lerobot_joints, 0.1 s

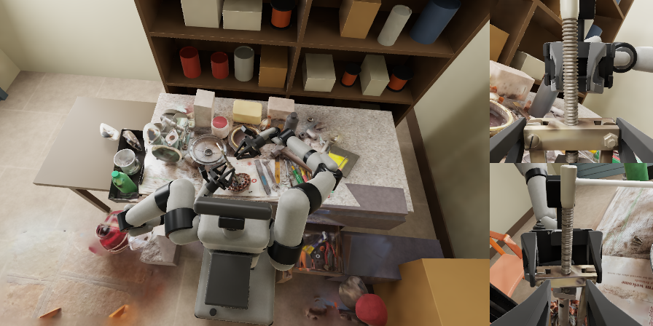R joints -50 30 -62 -75 47 5 -88, 384 28 168, -58 78 -23, 78 47 -41, 25. L joints 4 60 -58 -112 54 -57 -21, 343 62 135, 69 -63 36, -72 -54 44, 64. Camera -199 -32 1178, 48 2 -88, 7 -100 2
{"right_j1.pos": -49.8, "right_j2.pos": 29.6, "right_j3.pos": -61.7, "right_j4.pos": -74.8, "right_j5.pos": 46.9, "right_j6.pos": 4.8, "right_j7.pos": -87.8, "right_grip.pos": 28, "left_j1.pos": 3.6, "left_j2.pos": 60.1, "left_j3.pos": -57.7, "left_j4.pos": -112.4, "left_j5.pos": 54.4, "left_j6.pos": -57.1, "left_j7.pos": -21.0, "left_grip.pos": 71}

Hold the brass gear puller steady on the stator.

{"right_j1.pos": -55.9, "right_j2.pos": 27.8, "right_j3.pos": -62.8, "right_j4.pos": -75.3, "right_j5.pos": 41.7, "right_j6.pos": 6.9, "right_j7.pos": -86.9, "right_grip.pos": 0, "left_j1.pos": 3.6, "left_j2.pos": 60.1, "left_j3.pos": -57.7, "left_j4.pos": -112.4, "left_j5.pos": 54.4, "left_j6.pos": -57.1, "left_j7.pos": -21.0, "left_grip.pos": 25}
